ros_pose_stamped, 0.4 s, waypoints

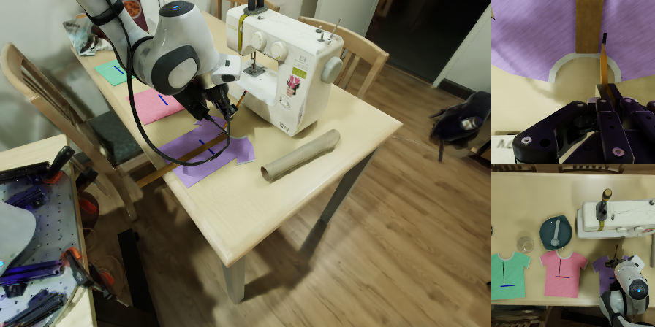R 604 102 56, 31 6 -95, -18 98 0, 6. Camera 351 -428 552, 32 53 -78, 86 -50 1
pose: {position: {x: 0.6036, y: 0.1019, z: 0.0562}, orientation: {x: -0.089, y: 0.983, z: 0.016, w: 0.158}}
gripper: {position: 0.0060}

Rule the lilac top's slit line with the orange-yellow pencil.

pose: {position: {x: 0.5597, y: 0.0942, z: 0.0569}, orientation: {x: -0.086, y: 0.984, z: 0.015, w: 0.153}}
gripper: {position: 0.0005}
